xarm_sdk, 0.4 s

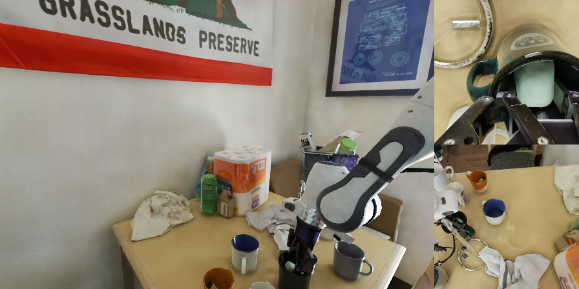R 549 43 71, 12 17 -98, -81 58 0, 45. Camera 257 577 573, 77 -60 -21, -61 -79 2
arm.set_servo_cartesian([548.8, 43.3, 71.4, 179.9, 12.3, -125.8])
arm.set_gripper_position(435)

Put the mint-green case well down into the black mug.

arm.set_servo_cartesian([548.9, 43.4, 71.5, 180.0, 12.2, -125.7])
arm.set_gripper_position(574)
